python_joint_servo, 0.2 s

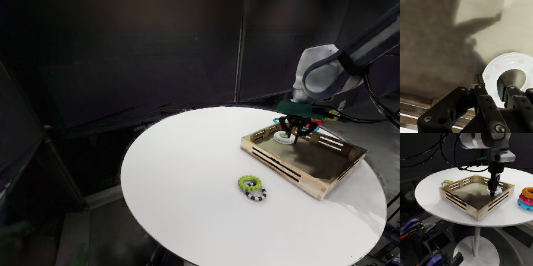R joints -2 23 -3 -119 -3 142 70, 586 -49 19, 0 0 -100, 95 32 0, 23. Camera 283 553 379, 77 -41 -49, -49 -87 -4
arm.servo_j([-0.033, 0.394, -0.053, -2.085, -0.051, 2.474, 1.230])
arm.gripper.move(0.023)

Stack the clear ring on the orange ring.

arm.servo_j([-0.032, 0.353, -0.054, -2.083, -0.052, 2.429, 1.230])
arm.gripper.move(0.000)
